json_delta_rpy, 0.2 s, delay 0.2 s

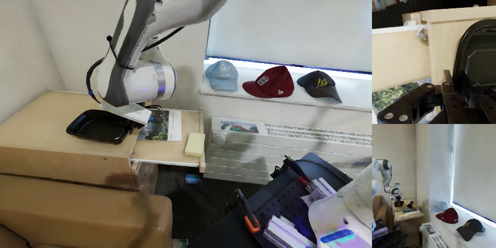R 593 284 57, 18 18 -97, 67 69 25, 12. Camera 81 410 506, 62 -46 -64, -55 -83 7

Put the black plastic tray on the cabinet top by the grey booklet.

{"arm": {"position": {"x": -0.1, "y": 0.1, "z": -5.4}, "grip": 0.00}}
